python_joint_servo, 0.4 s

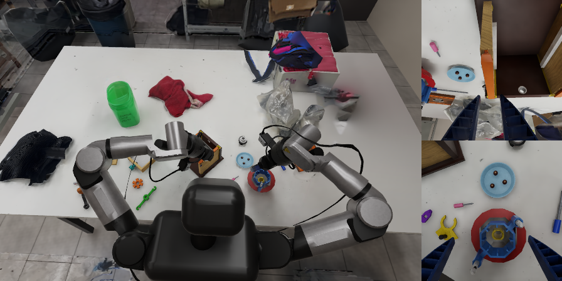R joints -111 -100 81 -117 62 -76 105, 344 -228 150, 22 25 -94, 50 -86 -11, 101. L joints 59 154 92 -114 -81 -54 53, 408 4 150, 38 -37 -85, 68 73 -1, 26. Camera -130 -32 1051, 55 3 -83, 5 -100 0
right.servo_j([-1.945, -1.737, 1.413, -2.042, 1.075, -1.332, 1.828])
right.gripper.move(0.101)
left.servo_j([1.028, 2.695, 1.612, -1.993, -1.416, -0.940, 0.928])
left.gripper.move(0.026)

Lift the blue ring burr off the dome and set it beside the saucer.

right.servo_j([-1.942, -1.744, 1.425, -2.096, 1.116, -1.332, 1.858])
right.gripper.move(0.102)
left.gripper.move(0.027)
